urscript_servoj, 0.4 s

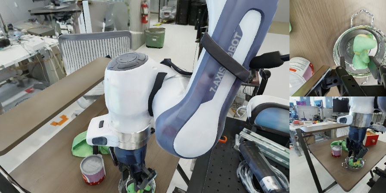R joints 7 26 11 -136 -18 162 -41, 466 177 50, 2 1 -100, -97 26 -1, 44. Camera 290 433 528, 39 -73 -56, -88 -47 0
servoj([0.1207, 0.4502, 0.1906, -2.3807, -0.3088, 2.8361, -0.7177])
rq_move(128)

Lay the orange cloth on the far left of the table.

servoj([0.0205, 0.2728, 0.2290, -2.4348, -0.1595, 2.7085, -0.7090])
rq_move(63)
